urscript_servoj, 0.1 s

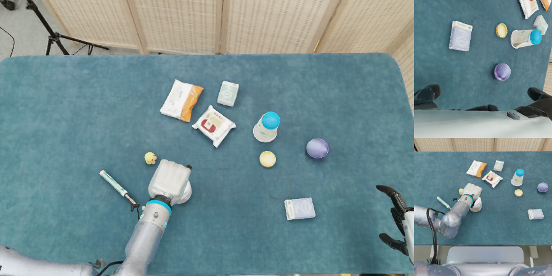R joints 2 -66 2 -89 -93 93 1, 310 -382 215, 46 40 -79, 79 23 57, 102, tips -19 75 129, -32 165 125, -32 79 85, -47 75 75, -63 69 70. L joints -53 -107 -27 -100 19 74 86, 392 60 66, 0 0 -100, 88 -48 0, 65, tips 3 86 123, 20 142 139, 27 74 102, 42 71 88, 56 65 74. Camera 219 -23 846, 37 1 -93, 1 -100 0
servoj([0.0338, -1.1601, 0.0293, -1.5566, -1.6230, 1.6304, 0.0197]) # right
rq_move(0) # right
set_thumb([-0.019, 0.075, 0.129]) # right
set_index([-0.032, 0.165, 0.125]) # right
set_middle([-0.032, 0.079, 0.085]) # right
set_ring([-0.047, 0.075, 0.075]) # right
set_little([-0.063, 0.069, 0.070]) # right
servoj([-0.9188, -1.8606, -0.4678, -1.7474, 0.3333, 1.2846, 1.5019]) # left
rq_move(96) # left
set_thumb([0.003, 0.086, 0.123]) # left
set_index([0.020, 0.142, 0.139]) # left
set_middle([0.027, 0.074, 0.102]) # left
set_ring([0.042, 0.071, 0.088]) # left
set_little([0.056, 0.065, 0.074]) # left

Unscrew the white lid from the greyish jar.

servoj([-0.9187, -1.8617, -0.4667, -1.7463, 0.3360, 1.2843, 1.5013]) # left
rq_move(210) # left
